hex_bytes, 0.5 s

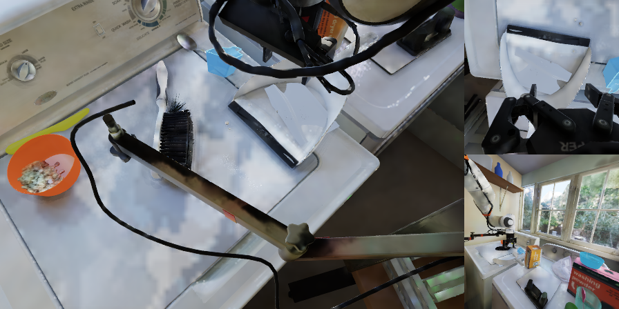R 102 416 391, 6 100 5, -77 2 64, 80. Camera 533, 0 89 46, 100 0 0

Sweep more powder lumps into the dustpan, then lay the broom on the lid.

9158A383B7EB867779000
